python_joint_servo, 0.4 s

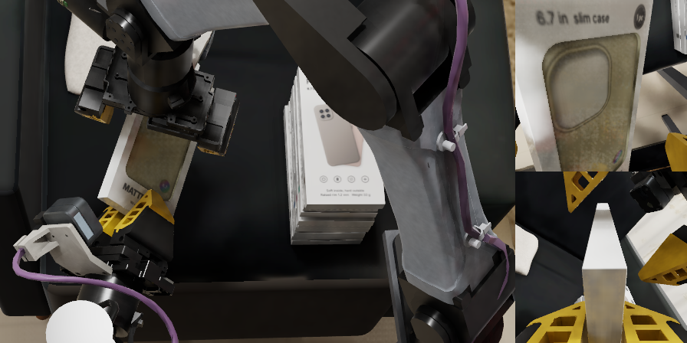R joints 125 188 133 54 57 -45, -256 389 223, 36 93 -1, 65 -25 72, 15. L joints 133 121 66 -35 0 64, -237 460 250, 0 0 -100, 94 -35 0, 92. Camera -276 10 1229, 13 37 -92, 99 -9 10
right.servo_j([2.190, 3.281, 2.329, 0.935, 0.992, -0.788])
right.gripper.move(0.015)
left.servo_j([2.327, 2.111, 1.154, -0.618, -0.001, 1.116])
left.gripper.move(0.092)

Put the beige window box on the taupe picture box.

right.servo_j([2.190, 3.282, 2.327, 0.933, 0.993, -0.781])
right.gripper.move(0.000)
left.servo_j([2.338, 2.165, 1.120, -0.540, -0.001, 1.133])
left.gripper.move(0.093)
